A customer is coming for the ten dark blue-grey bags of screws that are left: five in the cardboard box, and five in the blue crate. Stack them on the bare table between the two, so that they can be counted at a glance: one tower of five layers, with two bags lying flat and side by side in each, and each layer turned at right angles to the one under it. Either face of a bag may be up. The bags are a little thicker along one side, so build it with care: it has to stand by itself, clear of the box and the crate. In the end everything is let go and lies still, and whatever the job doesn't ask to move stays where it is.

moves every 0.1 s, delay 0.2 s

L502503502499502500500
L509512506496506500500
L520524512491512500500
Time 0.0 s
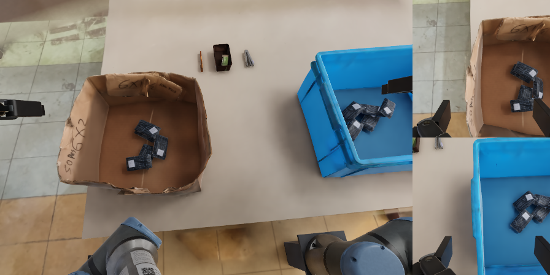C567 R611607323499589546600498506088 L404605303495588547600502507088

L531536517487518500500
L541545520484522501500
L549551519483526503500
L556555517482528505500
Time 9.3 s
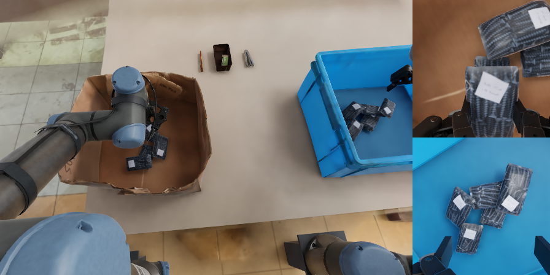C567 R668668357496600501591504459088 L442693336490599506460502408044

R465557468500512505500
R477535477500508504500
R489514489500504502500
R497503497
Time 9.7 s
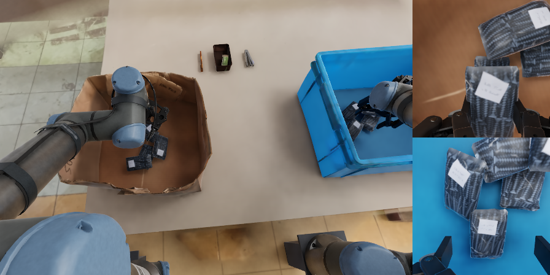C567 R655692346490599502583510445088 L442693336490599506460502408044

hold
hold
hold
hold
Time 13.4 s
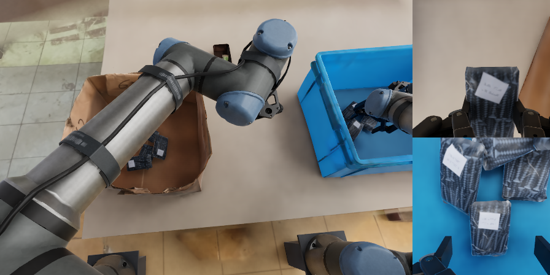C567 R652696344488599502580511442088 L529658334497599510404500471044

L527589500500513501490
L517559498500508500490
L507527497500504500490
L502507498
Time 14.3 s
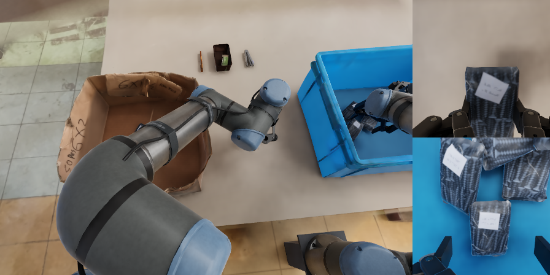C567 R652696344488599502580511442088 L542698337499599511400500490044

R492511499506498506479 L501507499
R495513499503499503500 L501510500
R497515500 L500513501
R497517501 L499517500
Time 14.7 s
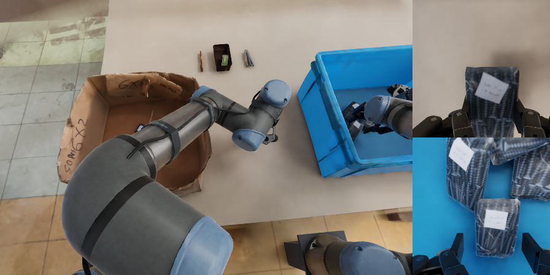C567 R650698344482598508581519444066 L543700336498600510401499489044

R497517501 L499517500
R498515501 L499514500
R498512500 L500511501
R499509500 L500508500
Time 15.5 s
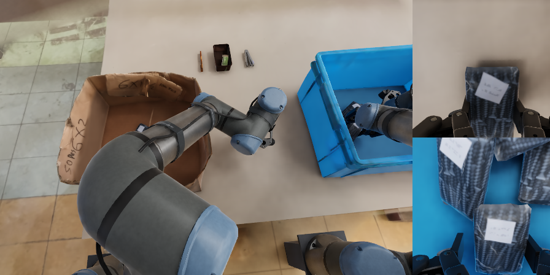C567 R648706344482598508581519444060 L543708337498600510401499489044

R501498500500500500460 L500500500500500500508
R500499500500500500460
R500493501500500500460 L500496500
R500488501500500500460 L500493500
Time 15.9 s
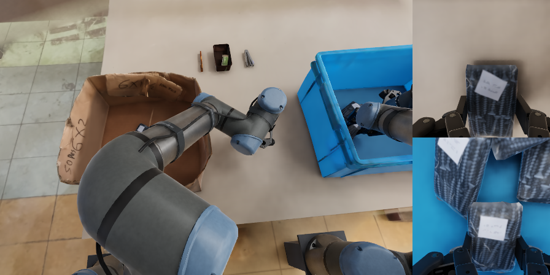C567 R648705344482598507581519444046 L543708336498600510401499490054

R500483501 L500490501
R501483501 L500489501
R501482501 L500489501
R500483501 L500489500
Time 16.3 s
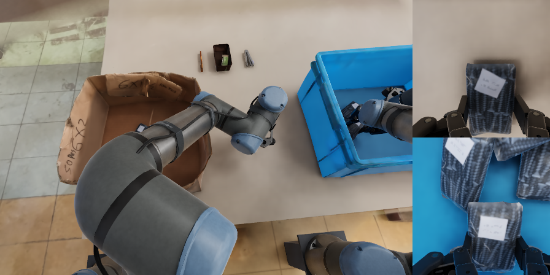C567 R648701344482598507581519444045 L543706336498600509401499490052

R500483501 L500489501
R500488501 L500491501
R501489501 L501490501500500500513
R500490500 L501489501500500500513
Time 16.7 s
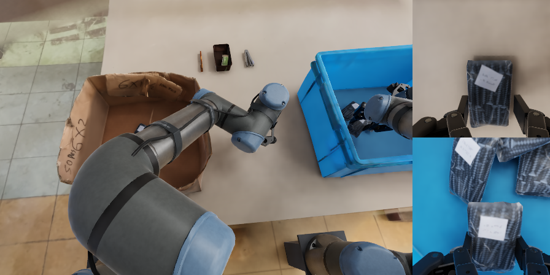C567 R648695344482598507581519444045 L542703336498600509401499489052

R500491501 L500491501500500500513
R500496501 L500495500
hold
hold
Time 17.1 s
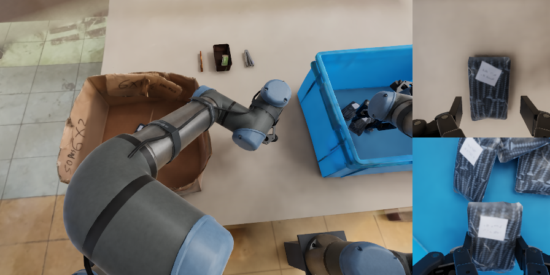C567 R648692344482598507581519444045 L543700337498600509401498489065

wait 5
L495489502500498499500
L481462504500493499500
L460425505500486498500
L440395500501480497500
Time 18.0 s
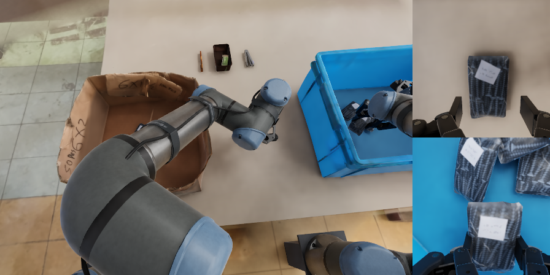C567 R648692344482598508581519444045 L541697337498600509401499488065

L427380491501476497500
L423381478501475497500
L427394468500477497500
L440416466500481497500
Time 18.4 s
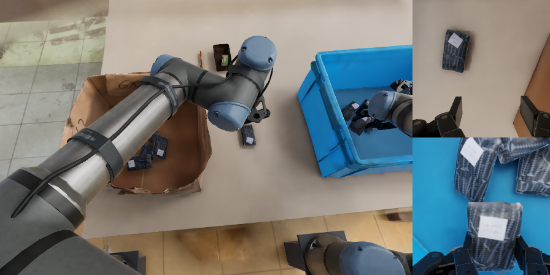C567 R648692344482598508581519444045 L520660335499600510407502464065

L461449473500488498500
L483478487500494499500
L496495497
hold
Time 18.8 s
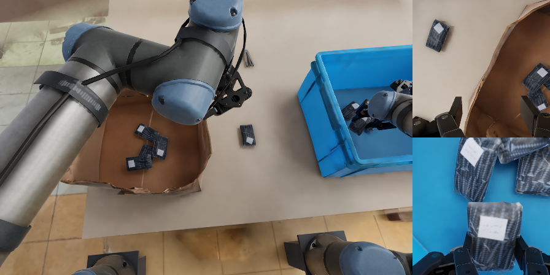C567 R648692344482598508581519444045 L501633325500600510417505445065

hold
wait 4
L494509506500499500500
L478530520499495499500
L453561537499489498500
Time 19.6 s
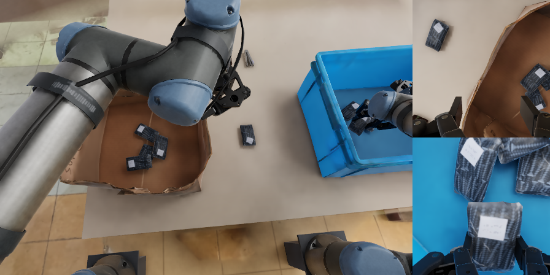C567 R648692344482598508581519444045 L500632324500600510417505444065

L427587545498483497500
L407603541498480496500
L397607527498479495500
L398602510499479495500
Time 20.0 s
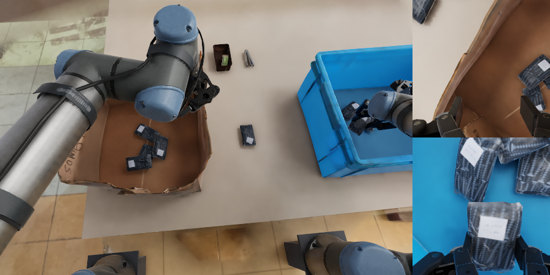C567 R648692344482598508581519444045 L481655337501600508427507432065

L409589495499481496500
L428569487499485497500
L455543488499490498500
L481519494500496499500
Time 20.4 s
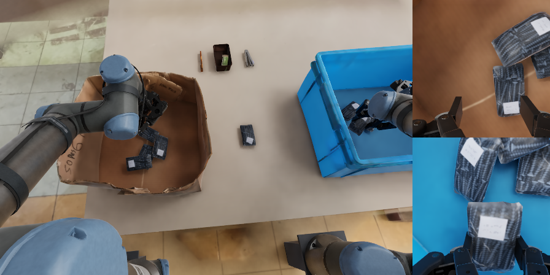C567 R648692344482598508581519444045 L449687340505600508445509417065

L496505498
hold
hold
hold
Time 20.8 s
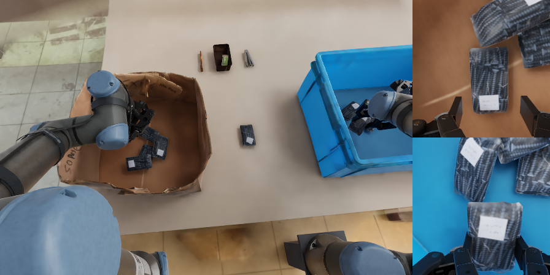C567 R648692344482598508581519444045 L437698337506600508452510413065

hold
R498495502
R492480509
R482458518500499500490
R472435525500498499490
R463418525499497499490
R455403519499496499490
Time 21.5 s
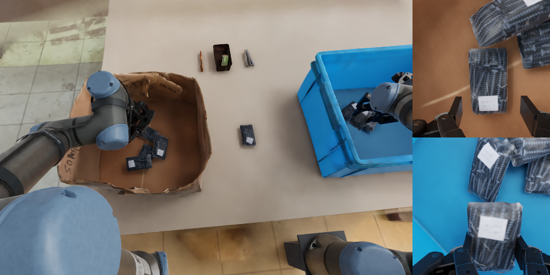C567 R644683348482598507581519445045 L437698337506600508452510413065

R450394509499496499490
R449390496500496498490
R451393485500496498490
R457401475500497499490
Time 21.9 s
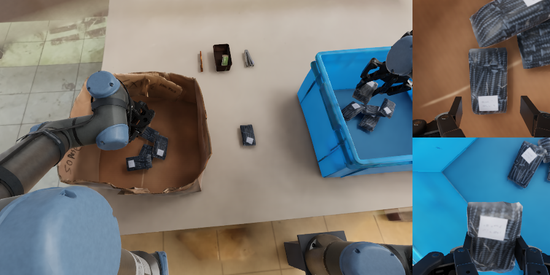C567 R627648354483598505584517448045 L437698337506600508452510413065

R465416471500497499490
R475436472
R485461480
R494483490
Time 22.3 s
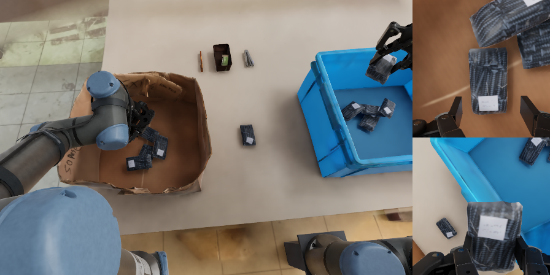C567 R613614345484599504586516452045 L437698337506600508452510413065

R499496497
hold
hold
hold
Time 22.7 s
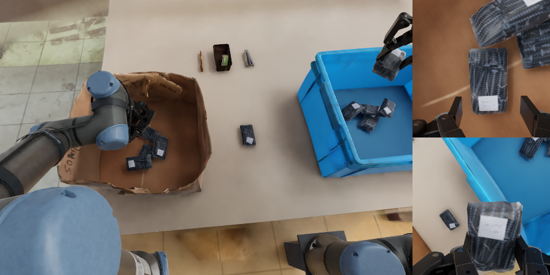C567 R610607342485599504586515452045 L437698337506600508452510413065

R494509505499498500490
R477538517497492499490
R452579530494485498490
R429617532492478496490
R449584520495485497490
R444596508494482497490
R437613495493479496490
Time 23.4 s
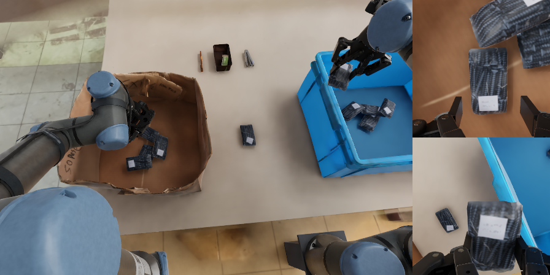C567 R592635351488599495594510468045 L437698337506600508452510413065

R444600492493482497490
R453591479495483496490
R458590470495483497490
R453605459493479495490
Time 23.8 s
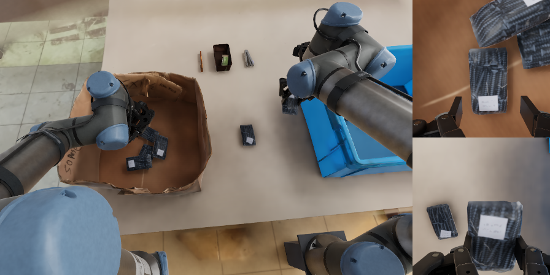C567 R573670350494599486599505489045 L437698337506600508452510413065

R474565470496487497490
R490529485498494498490
R499508495
hold
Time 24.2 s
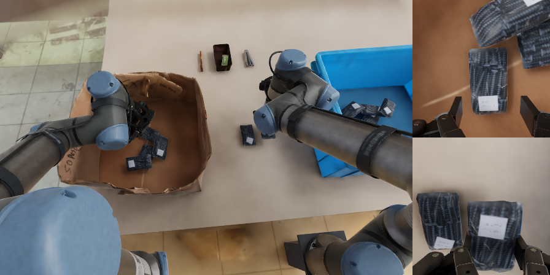C567 R560698338502598480600500509045 L437698337506600508452510413065

hold
hold
R501501499500499500490 L506500499497499504500
R501502499501498500490 L511501498493498508500
L513501498493498509500
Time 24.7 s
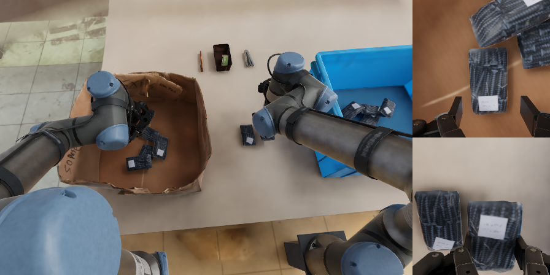C567 R560699338502598479600500510045 L438698337505600508452509413065

R500504500 L507507499496498505500
R500507500 L502513499
R500511500 L500517501
R500513499 L500518500
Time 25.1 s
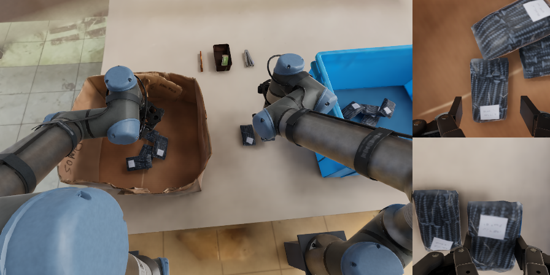C567 R560700338503598480599500511045 L441699337497600501454500411065

R500513500 L499517500
R500512499 L499517499
R500511499 L499515500
R501509499 L500512500
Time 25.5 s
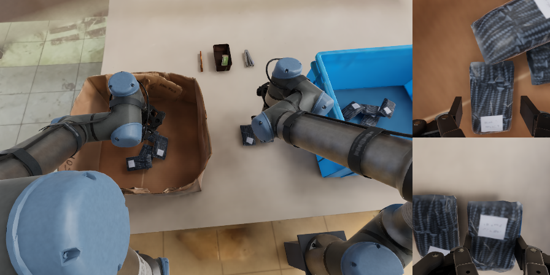C567 R560704338502598480599500511045 L441705337497600501454500411065

R500508500 L500509500
R500504500 L500504499500500499489
R500502500 L500500499500500499489
R500501499500499500514 L500497499500500500460
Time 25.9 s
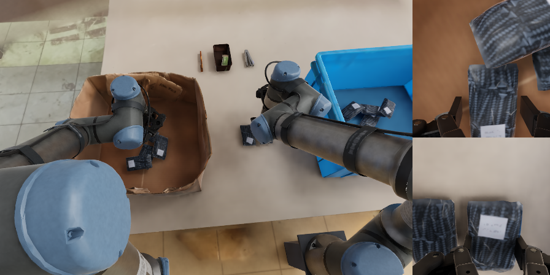C567 R560707338502598480599500511045 L441709337497600501454500411065

R500501499500499500508 L500496500500500500460
R501501500500499500508 L500498500500500500460
R500500500 L500499501500500500460
R500494500 L500494501500500500460
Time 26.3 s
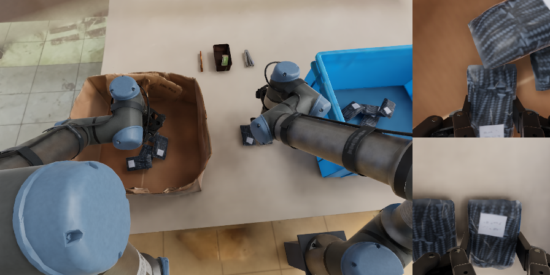C567 R560708337503598480599500512052 L441708336498600501454500411043

R500488500 L500488501500500500460
R500483501 L500484500
R500483501 L500483501
R500488501 L500489501
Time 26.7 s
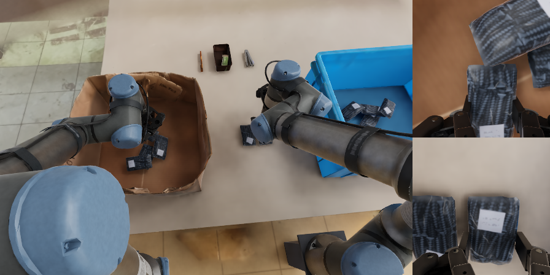C567 R560706337503598480599500512053 L441706336498600501454500411042

R500489501500500500513 L500490501
R500490501500500500513 L500491500
R500491501500500500512 L500492500
R500496501 L500496501
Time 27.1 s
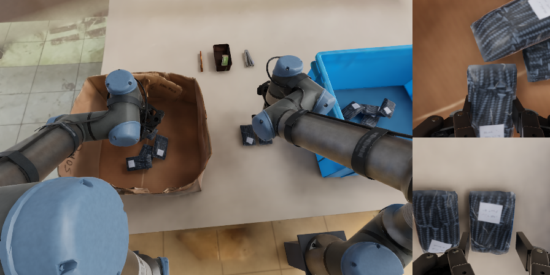C567 R560701337503598480599500512060 L441701336498600501454500411042

hold
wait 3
R503490505501503500500
R512465515503510499500
R526429528505519499500
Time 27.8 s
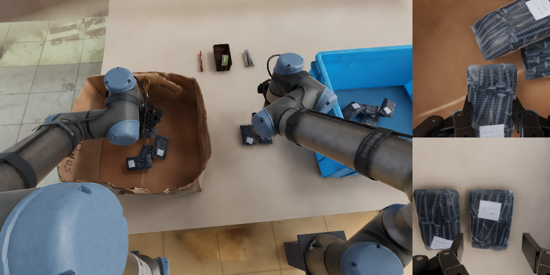C567 R560699338503598480599500512066 L441700337498600501454500411042

R542396533507527498500
R557375526508532498500
R566368511508533497500
R567375496508531498500
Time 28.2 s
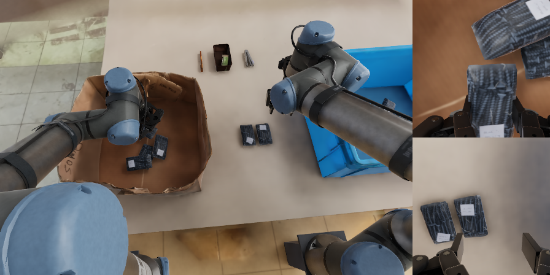C567 R571672347500599486599498487066 L441700337498600501454500411042

R558397486506526498500
R539433486504518499500
R518470492502508500500
R504493498
